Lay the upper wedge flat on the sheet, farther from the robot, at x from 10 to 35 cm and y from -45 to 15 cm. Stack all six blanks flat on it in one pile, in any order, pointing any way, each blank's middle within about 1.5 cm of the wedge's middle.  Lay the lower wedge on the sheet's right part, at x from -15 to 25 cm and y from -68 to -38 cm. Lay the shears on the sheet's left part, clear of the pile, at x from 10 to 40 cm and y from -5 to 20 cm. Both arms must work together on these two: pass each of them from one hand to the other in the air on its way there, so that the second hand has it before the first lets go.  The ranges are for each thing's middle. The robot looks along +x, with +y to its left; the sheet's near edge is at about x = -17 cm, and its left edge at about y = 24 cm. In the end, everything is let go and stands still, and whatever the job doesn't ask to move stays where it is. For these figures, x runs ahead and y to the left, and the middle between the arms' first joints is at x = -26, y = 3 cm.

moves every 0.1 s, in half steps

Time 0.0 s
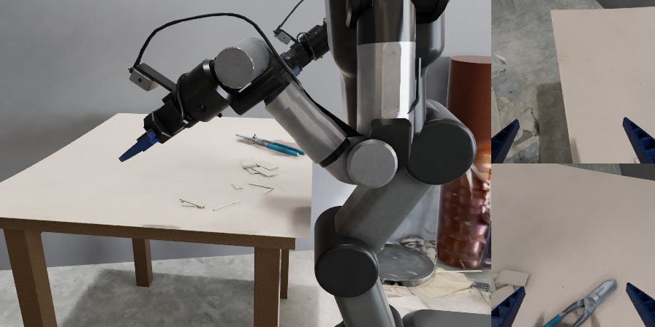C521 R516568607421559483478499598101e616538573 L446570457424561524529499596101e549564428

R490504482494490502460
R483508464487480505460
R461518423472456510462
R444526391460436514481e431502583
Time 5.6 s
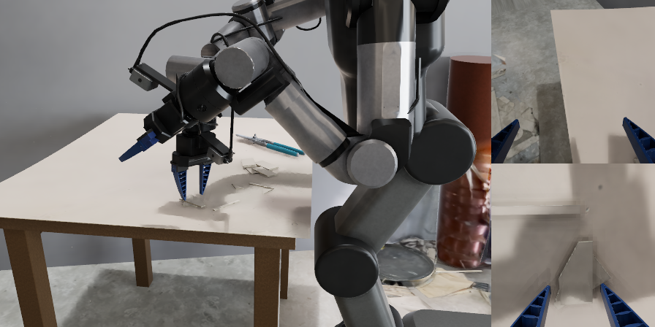C521 R467613492494600494433492426050e505519549 L446570457424561524529499596101e549564428

R503510497
R504510498
R502510499
R502510499
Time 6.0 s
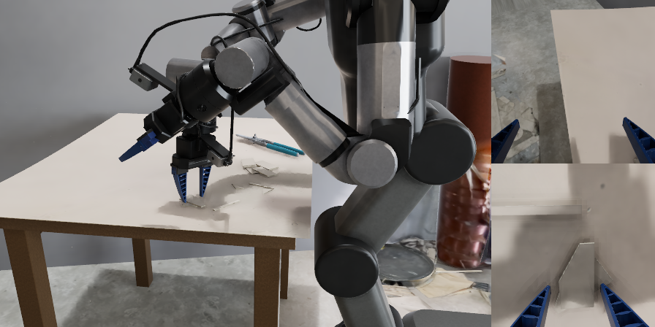C521 R467614492495600494433492426050e505520548 L446570457424561524529499596101e549564428

R503508497
R503510497
R503508497
R504508498
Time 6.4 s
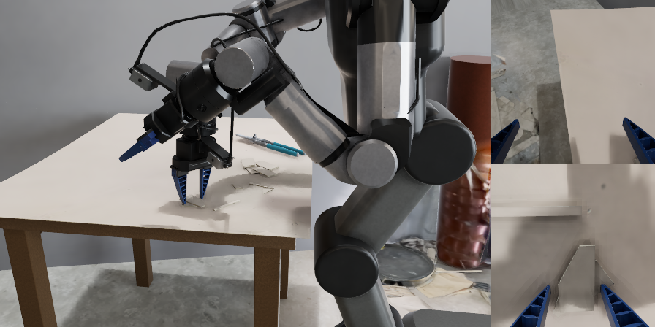C521 R467615492494600494433492426050e505520548 L446570457424561524529499596101e549564428

R502508499
R502508499
R500500500
hold
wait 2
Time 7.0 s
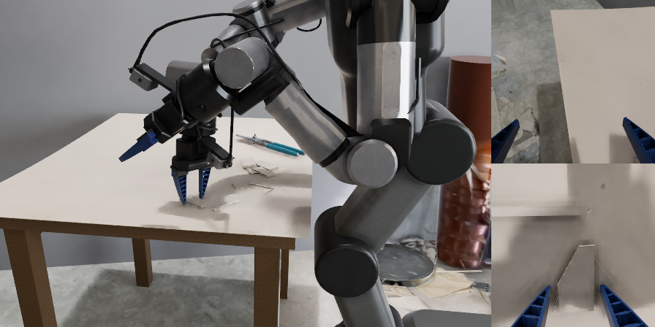C521 R467615492495600494433492426049e505520547 L446570457424561524529499596101e549564428

R500502500500500500481
R500502500500500500481
R501502502500500500489
hold
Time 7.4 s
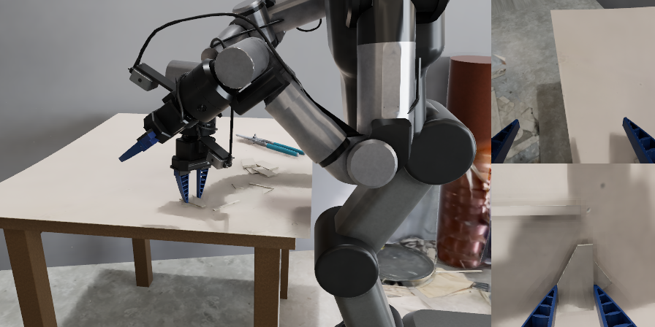C521 R467615492494600494433492426035e505520548 L446570457424561524529499596101e549564428

R502486504
R501470508
R501464549505508496506
R503468590508514494500
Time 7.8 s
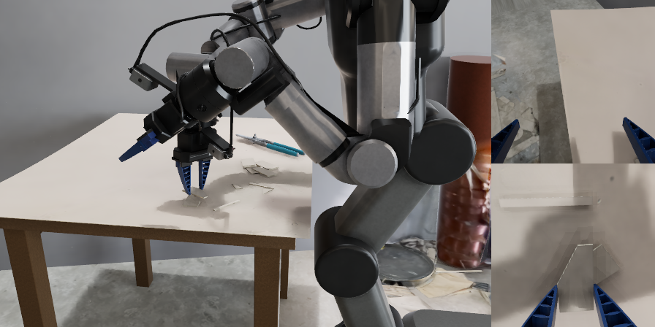C521 R468611495496600495432494427034e505518552 L446570457424561524529499596101e549564428

R500482615508518494500
R503492616507518495500
R508498618505520496500
R510500617501522497500
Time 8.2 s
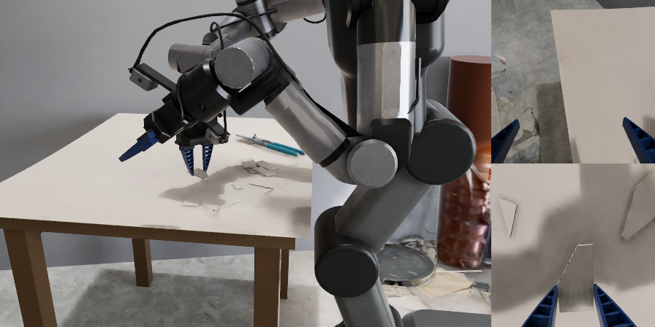C521 R469609522499600501422500437034e508514570 L446570457424561524529499596101e549564428

R508500618500522500500
R508500618500522500500
R508502616500522500500
R508504616501522502500
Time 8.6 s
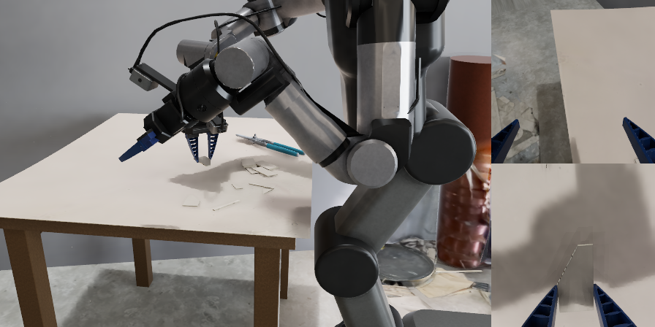C521 R470609546499600501413499450034e515512586 L446570457424561524529499596101e549564428

R507522595499518503500
R506540571499516503500
R505544539500510500500
R505538517
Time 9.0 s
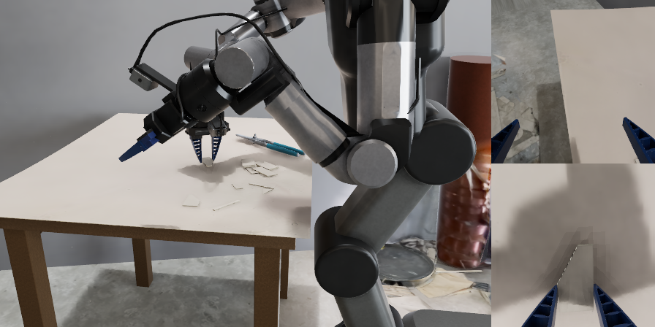C521 R471616559498600501409498458034e520513592 L446570457424561524529499596101e549564428

R503524501
R502514499
R499506498
R499504498
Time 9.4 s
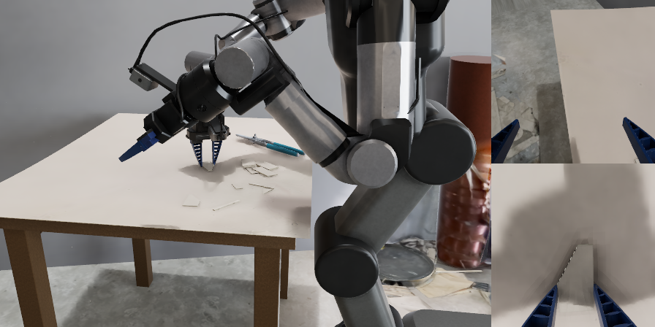C521 R471618559498600501409499458034e520515591 L446570457424561524529499596101e549564428

hold
hold
hold
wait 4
R499498498500500500515
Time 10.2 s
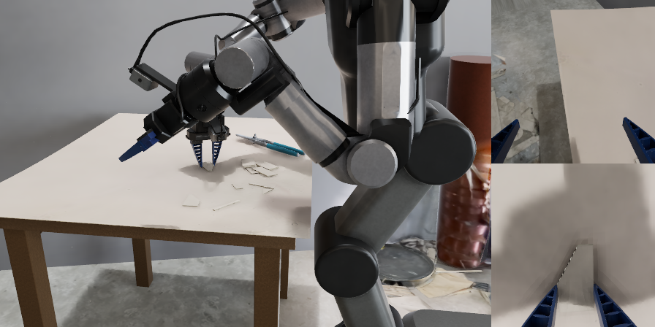C521 R471619559498600501409498458034e520515591 L446570457424561524529499596101e549564428

R499498498500500500515
R506484498500500500510
R511472495
R546470485500496500500
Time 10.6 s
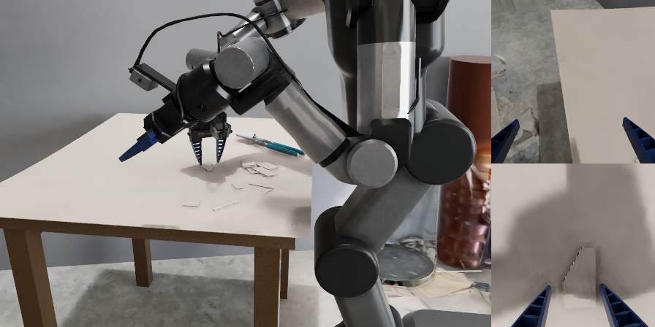C521 R474616557498600501409498458049e521513593 L446570457424561524529499596101e549564428

R580478473501490497500
R603490466500484496500
R605498467501484497500
R608500468499486498500e536518524
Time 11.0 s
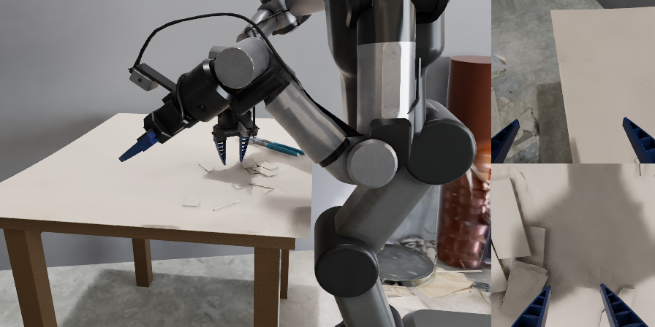C521 R492614550498600501414499449049e526512598 L446570457424561524529499596101e549564428

R609502465499486498500e535524522
R597502468497490499500
R583500471496490500500
R557500485498494501500
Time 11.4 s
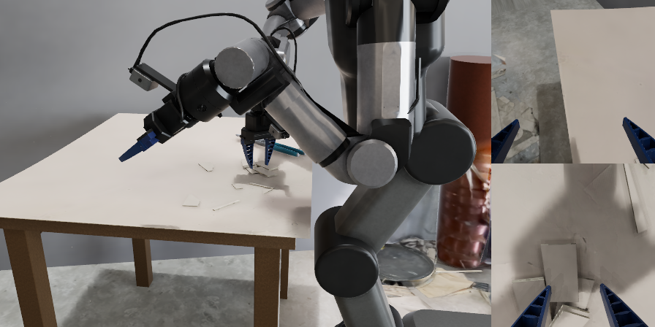C521 R509614544498600499418497443049e531515601 L446570457424561524529499596101e549564428

R540500492500496500500
R521500498
R510500502
R502500504
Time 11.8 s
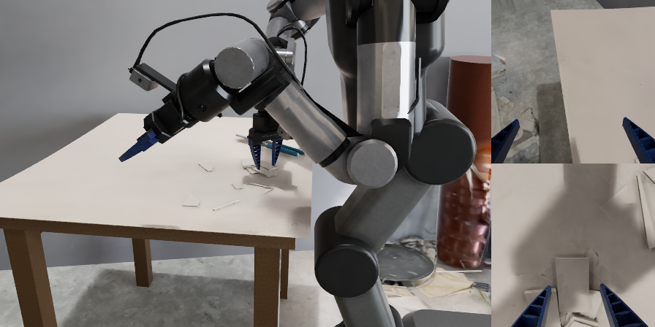C521 R513614543498600499419497442049e532516601 L446570457424561524529499596101e549564428

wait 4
R503504503
R503506501
R503508501
R500508500
R501506497
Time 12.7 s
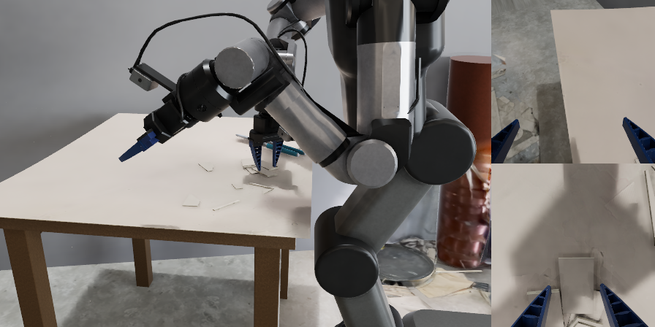C521 R514615544498600499419498442049e532517601 L446570457424561524529499596101e549564428

R500506496
R501506497
R501508497
R501508497
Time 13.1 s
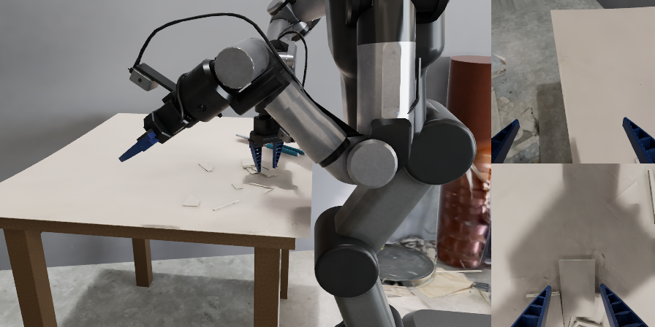C521 R514616544498600499419498442049e532517601 L446570457424561524529499596101e549564428

R501506497
R501506497
R500508496e494496496
R500508496e492496497
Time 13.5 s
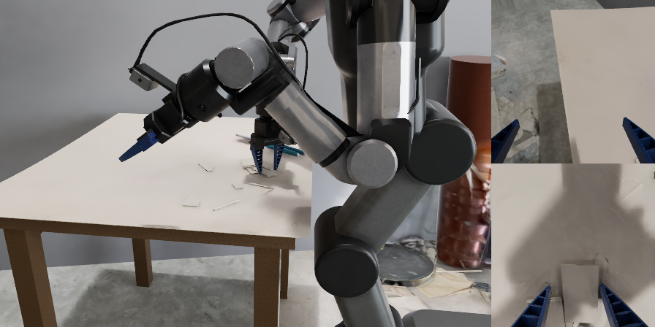C521 R514617544498600499418498442049e532517601 L446570457424561524529499596101e549564428

R495506498
R495504498
R497504497
R498506496
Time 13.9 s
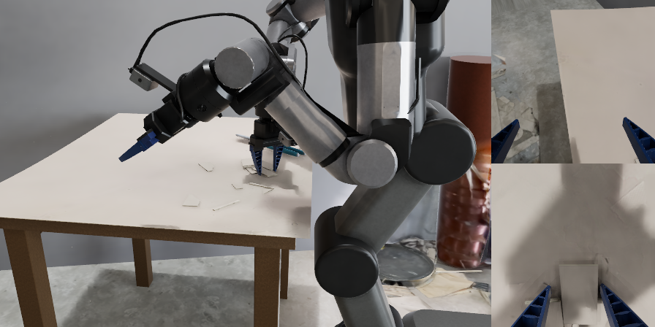C521 R514618544498600499419498442049e532517600 L446570457424561524529499596101e549564428

R498506496
R500506496
R500508496
R500500500
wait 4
R499502498500500500481
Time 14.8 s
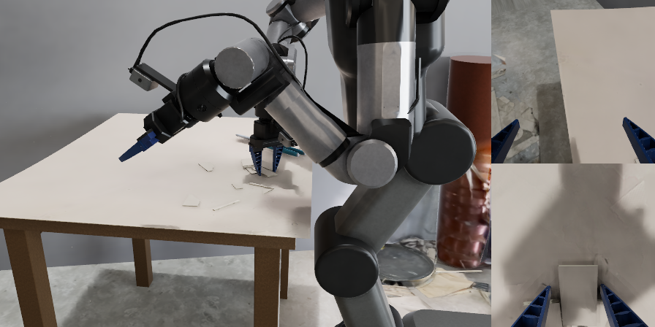C521 R514619544498600499419497442049e532518600 L446570457424561524529499596101e549564428

R499504498500500500481
R500502500500500500489
R500502500500500500495
R498486501500500500495
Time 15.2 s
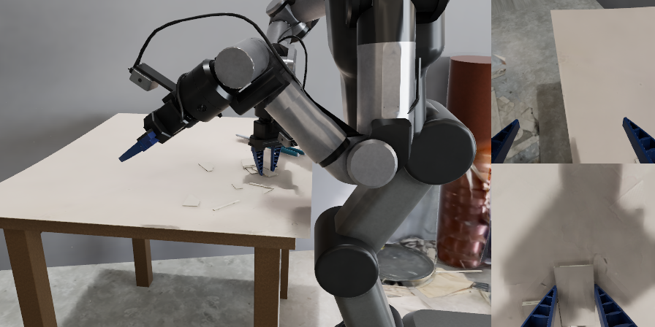C521 R514618544498600499419498442035e531517600 L446570457424561524529499596101e549564428

R494468502500500500495
R449460513502506499505
R408464523504510498500
R378478530503512503500
